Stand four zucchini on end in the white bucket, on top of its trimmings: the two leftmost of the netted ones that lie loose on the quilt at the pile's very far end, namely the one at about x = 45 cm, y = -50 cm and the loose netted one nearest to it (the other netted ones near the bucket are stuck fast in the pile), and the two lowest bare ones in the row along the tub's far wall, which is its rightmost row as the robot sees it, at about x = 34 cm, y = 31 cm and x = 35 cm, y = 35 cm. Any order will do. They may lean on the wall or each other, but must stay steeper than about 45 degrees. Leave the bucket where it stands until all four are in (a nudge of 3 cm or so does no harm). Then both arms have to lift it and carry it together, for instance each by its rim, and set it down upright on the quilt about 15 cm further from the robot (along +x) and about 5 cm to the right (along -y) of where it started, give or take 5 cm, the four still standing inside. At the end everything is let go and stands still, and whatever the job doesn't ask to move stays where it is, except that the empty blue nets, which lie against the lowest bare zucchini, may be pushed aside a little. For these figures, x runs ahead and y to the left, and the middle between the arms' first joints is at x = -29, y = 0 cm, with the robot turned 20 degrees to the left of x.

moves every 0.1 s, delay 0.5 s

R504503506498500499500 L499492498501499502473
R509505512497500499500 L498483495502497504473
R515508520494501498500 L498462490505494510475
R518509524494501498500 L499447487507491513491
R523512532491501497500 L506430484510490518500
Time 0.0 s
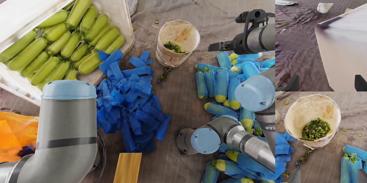C570 R596627345494587548599500513088 L335628305486554583598498517088

R526515534490501496500 L511422484511489519500
R530516540488501496500 L523417487511490522500
R531518540488501496500 L531417490511491522500
R533519543487501496500 L543422497510495522500
R532519542487501495500 L549427502510497520500
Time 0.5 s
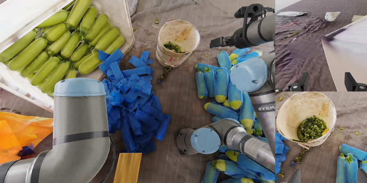C570 R603631353497591541599498512088 L335611301471544585596511527061

R532519543487501495500 L556435510508500519500
R533519542488501495500 L559440513507501518500
R534521541487502496500 L563445518504503517500
R535522539487502495500 L565448520503505516500
R536527535486501495500 L566453526499506515500
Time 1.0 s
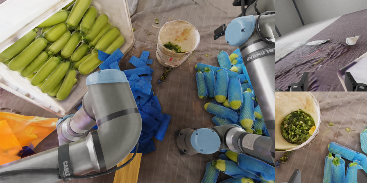C570 R616639372504597523599493511088 L350575297451516586584536541061

R536530531486501495500 L566456529497507514500
R537535525486501495500 L564463536492507511500
R538537521486502495500 L561467540490507510500
R538541514486501495500 L558476546487507507500
R538542510486501495500 L554480547485506506500
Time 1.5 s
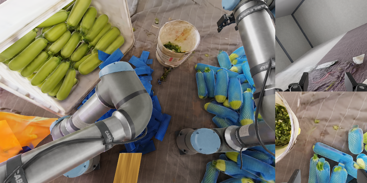C570 R631648390512599503599488511088 L378549306454496589573554540061

R536544503487501495500 L549489552482506503500
R536545500487502495500 L548493555480506502500
R535546498487502496500 L542500553478505500500
R535546499487501496500 L542502553477504499500
R534545498487501496500 L541507550476504498500
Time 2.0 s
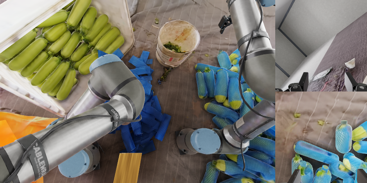C570 R647665399520596481598482513088 L404536324464506593568569522061

R534545498487501495500 L541510549476503497500
R532541498488501496500 L541515545476503496500
R529538498490501496500 L542517542476502496500
R524531498492501497500 L543522538476502497500
R521527498492501497500 L545526536475502497500
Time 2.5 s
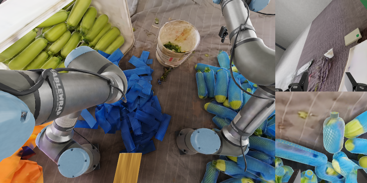C570 R663685399526589463596478515088 L425535349471537588569572492061

R516519499494501498500 L546534531476501498500
R513516499495501499500 L547539527476500498500
R507508499 L548549520478500500500
R503504499 L548556515478500501500
L545566508480500503500
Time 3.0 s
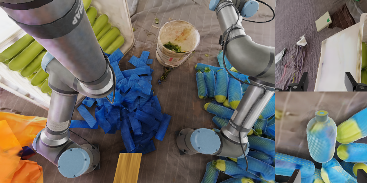C570 R675701399530581449595475517088 L445544369477570568571559463061

L541573504481500503500
L535580499485500503500
L530588496487500502500
L522587494492500500500
L517585496494501499500
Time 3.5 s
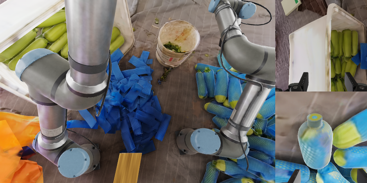C570 R678705399531578446595474517088 L466568379477589539572543445061

L509585499499501497500
L504583502501501496500
L496582506504501494500
L492579509505501493500
L485577512507501492500
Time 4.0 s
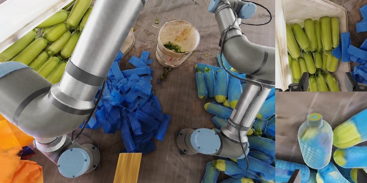C570 R678705399531578446595475517088 L479606378476594522571533437061

L481575514509500492500
L473573515510500492500
L470571515510499492500
L465565513509499492500
L463561511509499493500
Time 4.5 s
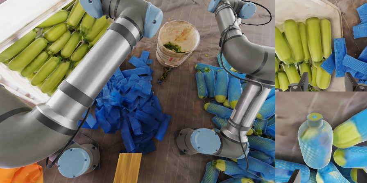C570 R678705399531578446595475517088 L478643381484595528572530438061

L464553507508499494500
L466546505507499496500
L475531502505499497500
L481522501503500498500
L492510500
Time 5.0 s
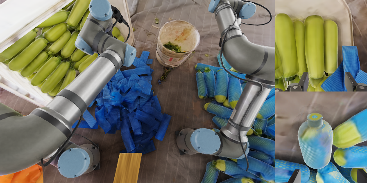C570 R678705399531578446595475517088 L464674388496591542577530443061

L496506500
hold
hold
R500507500499500501500 L499508506497499500500
R499513500497500503500 L499514512495499499500
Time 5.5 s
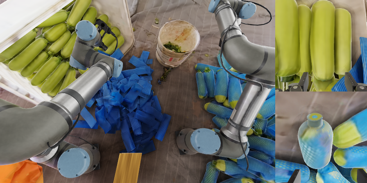C570 R678705399531578446595475517088 L453687389500587549579531446061

R498523501495500506500 L498524521492498499500
R498528501495500507500 L498529523491498499500
R499534501495500506500 L498532522493498500500
R499535500496500505500 L499531517496499499500
R500532500497500503500 L499525512
R500528500 L500520509
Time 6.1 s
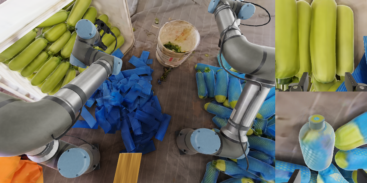C570 R678708399528577443596478518088 L453692392500589545579527446061

R500522501 L500513506
R500519501 L500511505
R500511501 L499505503
R500506501 L499502502
R500503501
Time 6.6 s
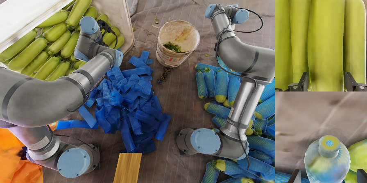C570 R677722399523576439597486519088 L452704400500592539581523445061

R500502501
R501502502
R501501502
R500501501
R500501500
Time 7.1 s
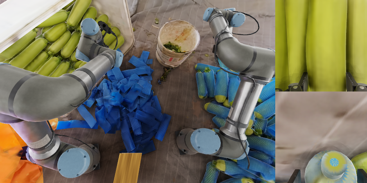C570 R677726398523575439597486519088 L452707401500592539581523445061

hold
hold
hold
R500499501500500500460 L500500500500500500460
R500498501500500500460 L500499500500500500460
R500498500500500500460 L500499499500500500460
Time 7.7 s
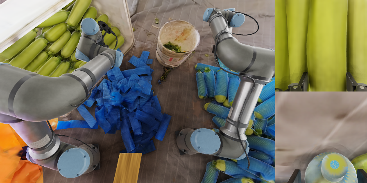C570 R677727399523576439597486519088 L452707401500592539581523445061

R500500498499500500460 L501500499500500500460
R501500498499500500460 L501499499500500500460
R501500498500500500460 L501499498500500500460
R500488500500500500460 L501497499
R500476502 L501496499
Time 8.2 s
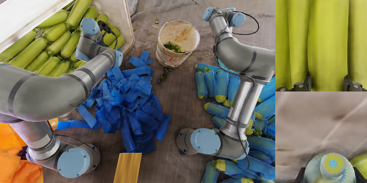C570 R677726399523576439597486519065 L452707401500592539581523446049

R498455504501498501490 L502494499
R496444506504497503490 L503492500
R491430506508494506490 L503488500
R488424507512493509490 L504485500
R479421506514491511490 L504481499
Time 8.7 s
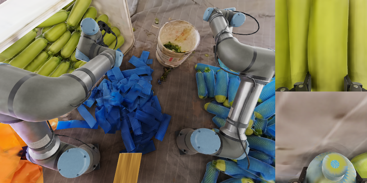C570 R677723400523576439597486519065 L452706401500592539581523446049

R472425508516490511490 L505478499
R458433507516489512490 L508472499503501500490
R448439506517489512490 L511468498504501501490
R437448505517489513490 L515463497506501501490
R433452504518489512490 L516462496506501502490
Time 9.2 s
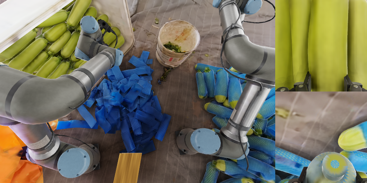C570 R673694403519585452596493526065 L453703401500592538581523445049

R430457504518489512490 L516461494506501501490
R429458504517489512490 L516462493505501501490
R429459504517489512490 L517462490505501500490
R428459504517489512490 L519462489505501499490
R427462504517489513490 L520462486506501498490
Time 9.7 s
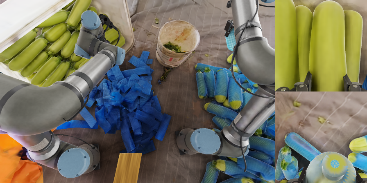C570 R650668405507597478591503541065 L457690400499590543580527446048

R426464504517488513490 L520463485505501497490
R424470505518488513490 L521463483505502496490
R422474505519488513490 L522463482504502495490
R421483506519488514490 L522465481504502495490
R421488506518488514490 L520466481504502495490
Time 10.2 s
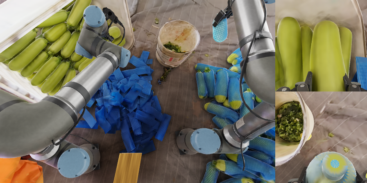C570 R618650406489599504582507557065 L465674396500587550579531447046

R430495505516490512490 L518470484504502496490
R437498505514491510490 L516474486504501496490
R455501503511493508490 L512481490503500497490
R465501503508495506490 L509484491502500497490
R483500501504498503490 L504490495
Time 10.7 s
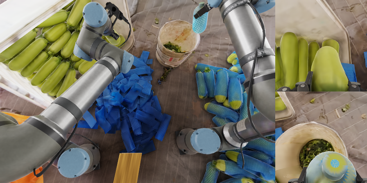C570 R584641409466590527568505573065 L474659388507583555579529446046

R491499500 L502494497
R499499499 L500497500
L500498500
L500498500
L500498500
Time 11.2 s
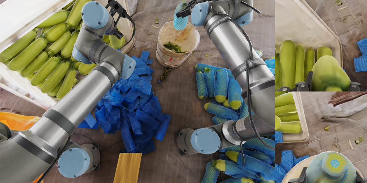C570 R564641410452580536561500579065 L480651383511581558580527446046

L500498500
hold
hold
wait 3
R499511500
R499523501
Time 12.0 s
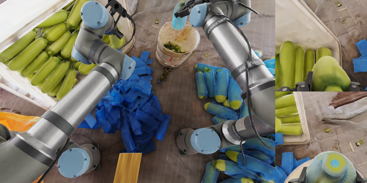C570 R564641410452580536561500580065 L480650383511581558580527447046

R499543501
R499554501
R498568500
R497573501500499499490
R497578502
R496576503
R496568503
R496559503
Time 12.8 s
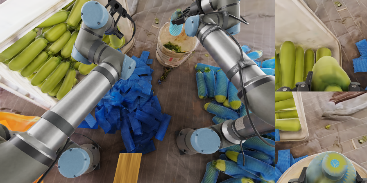C570 R563658410452580537561500580065 L480650383511581558580527447046

R498543502
R499534501
R499517500
R500509500
R500502500
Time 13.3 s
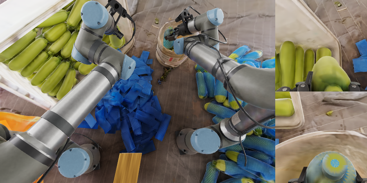C570 R561690411452580536560499580065 L480650383511581558580527447046

hold
hold
hold
hold
hold
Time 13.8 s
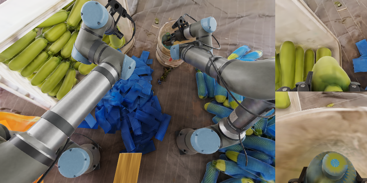C570 R561698412452580536560499580065 L480650383511581558580527447046

hold
R500500500500500500514
R500499500500500500514
R500499500500500500514
R500499500500500500511 L500499499
R505490496 L500500500
R511481492
R517463487
R518455486 L500501500
R514438489
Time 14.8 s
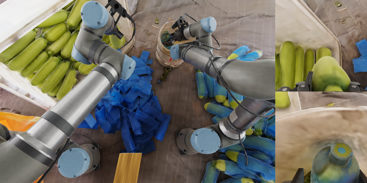C570 R561698412452580536560499580079 L480650383511581558580527447046

R510430493
R521430497499506499500
R536439498497511498500
R559463501493519497500
R570482502491522496500
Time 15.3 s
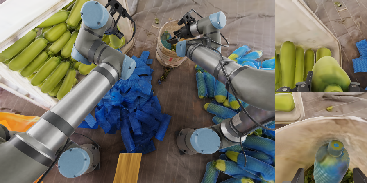C570 R567683407453580536560500580079 L480650383511581558580527447046

R579498503490526495500
R578499503490526495500
R579501503490526495500 L508496500
R578502503490526496500 L515492500500500499490
R578507504490526495500 L528484500499500497490
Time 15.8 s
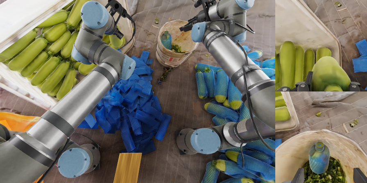C570 R585660407462584538574503567079 L480650383511581558580527447046

R577510504490526495500 L534480500499500496490
R576517505489526495500 L545475500499501496490
R575521505490527496500 L549473499499501496490
R573529506490527496500 L555471499499501496490
R571533506490527495500 L557471499498500495490
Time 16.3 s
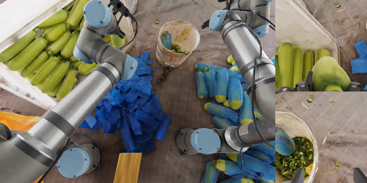C570 R620660409484592535595504532079 L484648383512581558580526447046

R569537507489526495500 L560473499498500495490
R568538507489526495500 L560474499498500495490
R567540507490526495500 L561477499499501495490
R566540506490526495500 L561478499499501495490
R566540506490526496500 L562481499498501494490
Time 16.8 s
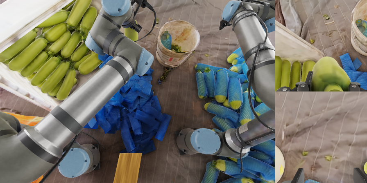C570 R653670412504597522600498491079 L506637383518581556581520445046

R567540506490526496500 L563482499498501494490
R566539506490525496500 L559486499498501495490
R564539506490525495500 L556487499499500495490
R555534505491521496500 L547490499499500496490
R548530504492519496500 L542491499499500496490
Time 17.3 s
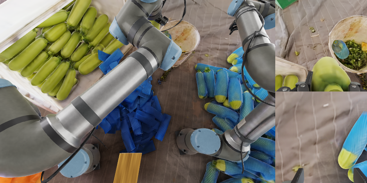C570 R683688416517599502587486453079 L533626383525581553582512444046

R535522503494513498500 L530494499
R528518502496511498500 L525495499499500498490
R514510500498506499500 L512497499
R507505500499503499500 L506498500
R501501499
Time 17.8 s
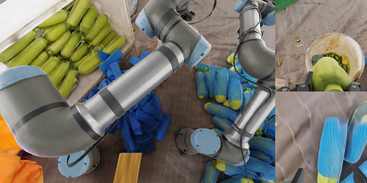C570 R709703419520596482565473429079 L557621383531580552582505444046

R500501500
hold
hold
hold
R504505502499500499500 L501511502499500501490
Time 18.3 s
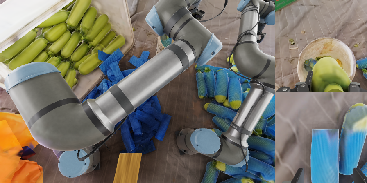C570 R716707420520595476557469424079 L563620383532580551583503444046

R508512504 L502523504498500502490
R513521506497500498500 L503543507496500503490
R516525507496500498500 L504553509495500503490
R517528505495500497500 L504567510494500504490
R516530502496500498500 L505573510493500504490
R511528496 L503578508494500504490
